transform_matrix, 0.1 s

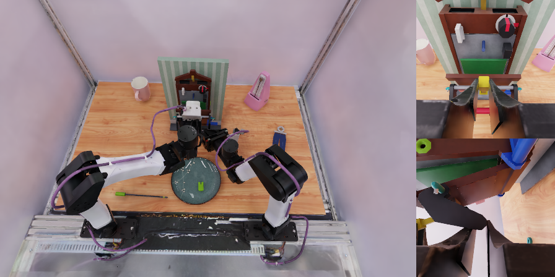R 368 -29 141, 87 48 -10, -12 0 -99, 13. L 373 1 258, 100 -2 -2, -2 -100 0, 15. Camera -120 -49 917, 50 -1 -86, 1 -100 2
right matrix: 0.472 -0.118 0.874 0.368 -0.880 -0.002 0.475 -0.029 -0.055 -0.993 -0.105 0.141; gripper: 0.013
left matrix: 0.016 -0.018 1.000 0.373 -0.001 -1.000 -0.018 0.001 1.000 -0.001 -0.016 0.258; gripper: 0.015

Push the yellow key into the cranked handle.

right matrix: 0.471 -0.118 0.874 0.368 -0.880 -0.002 0.475 -0.029 -0.054 -0.993 -0.105 0.141; gripper: 0.000
left matrix: 0.026 -0.020 0.999 0.375 0.008 -1.000 -0.020 0.000 1.000 0.009 -0.026 0.254; gripper: 0.000
